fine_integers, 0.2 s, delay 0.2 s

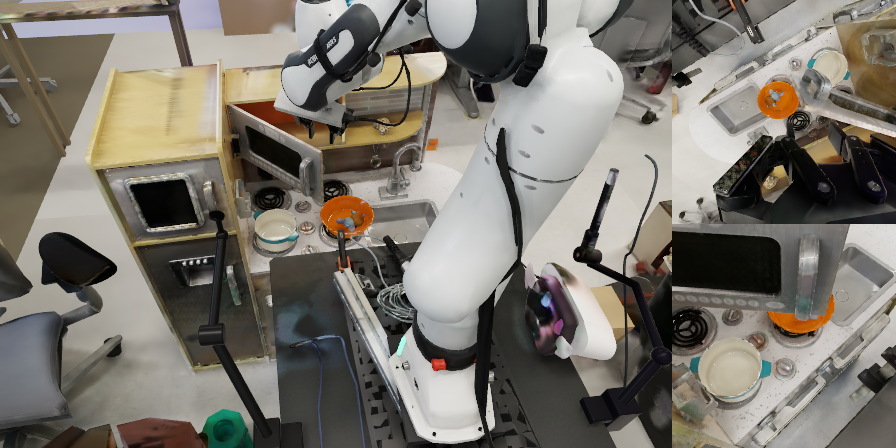R 466 177 507, 18 -1 -98, 41 91 7, 45. Camera -404 236 1169, 67 -7 -74, -10 -99 0
46620,17710,50733,6242,28968,448,4518

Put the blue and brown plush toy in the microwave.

49306,10929,50080,283,29274,1615,5349
